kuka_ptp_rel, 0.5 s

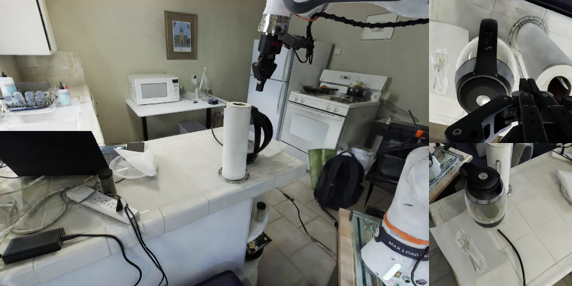R joints -4 -13 -2 -103 0 97 6, 509 -51 340, 12 1 -99, 20 98 3, 4. Camera 275 674 468, 45 -79 -42, -86 -50 3

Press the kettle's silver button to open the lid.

PTP_REL {A1 -2.20, A2 11.03, A3 -2.53, A4 13.91, A5 0.42, A6 -5.67, A7 1.15}
GRIP(0.0)
